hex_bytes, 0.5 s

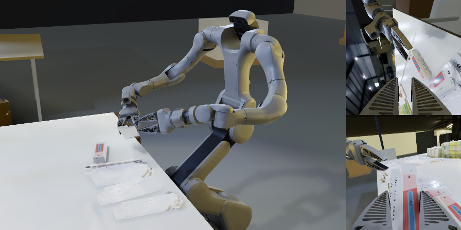R -205 700 1716, 8 21 -97, -99 15 -5, 72. L -137 635 1607, -82 34 47, 18 92 -35, 29. Base. Camera 816, 0 34 94, 100 0 0

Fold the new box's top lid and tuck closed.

7598397E09368496D46BD7AC7E98797B081E8E5BFF800800800
